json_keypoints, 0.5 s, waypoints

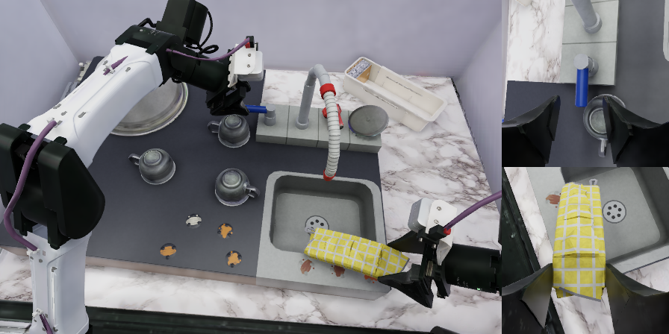R 150 -226 161, 35 76 -55, 91 -42 0, 57. L 478 21 197, 14 -81 -57, -96 3 -27, 48. Camera 3 1 695, 52 1 -85, 1 -100 0
{"right": {"points": [108.4, -316.8, 227.1, 114.8, -209.9, 160.6, 185.2, -242.2, 160.6]}, "left": {"points": [461.6, 118.7, 265.7, 445.6, 22.4, 188.2, 510.6, 20.6, 206.4]}}

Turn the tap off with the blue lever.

{"right": {"points": [104.3, -318.9, 207.6, 127.7, -226.2, 132.8, 160.5, -242.0, 132.4]}, "left": {"points": [462.3, 118.5, 266.6, 445.6, 22.6, 188.5, 511.2, 20.2, 207.3]}}
